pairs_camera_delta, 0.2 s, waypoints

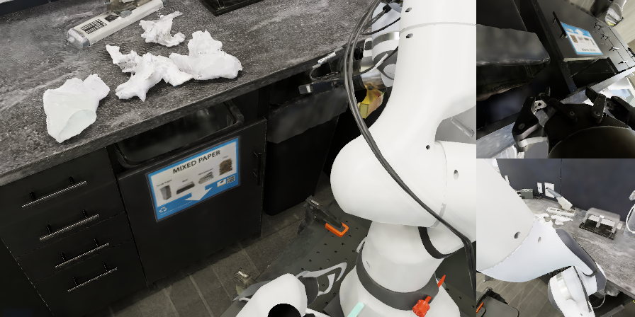R 186 -196 1322, -80 11 59, -53 35 -78, 88. Camera 812, 0 -66 -75

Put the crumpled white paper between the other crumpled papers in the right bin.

position x=-21 y=-8 z=-78 rotation rx=+1.7 ry=-3.9 rz=-15.7
